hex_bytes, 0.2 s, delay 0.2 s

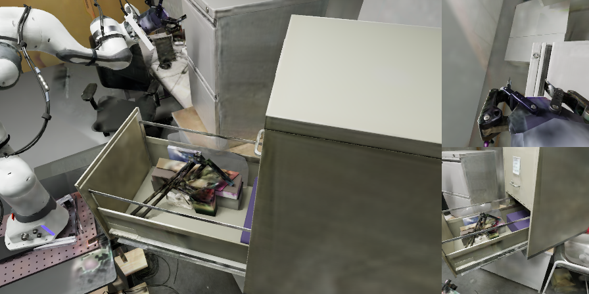R -148 357 1073, 90 -44 6, 43 90 5, 87. Camera 1022, -1 71 70, 100 1 0

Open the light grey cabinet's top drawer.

8037FE7FD800800800002
